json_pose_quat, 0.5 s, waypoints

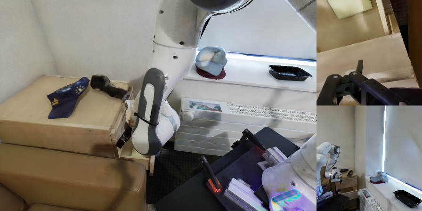R 511 266 -101, 33 22 -92, -56 83 -1, 89. Camera 61 409 485, 63 -45 -63, -53 -84 6
{"arm": {"position": [0.511, 0.266, -0.101], "rotation": [0.195, -0.285, 0.937, 0.056], "gripper": 0.089}}

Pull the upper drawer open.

{"arm": {"position": [0.508, 0.263, -0.092], "rotation": [0.201, -0.293, 0.934, 0.049]}}
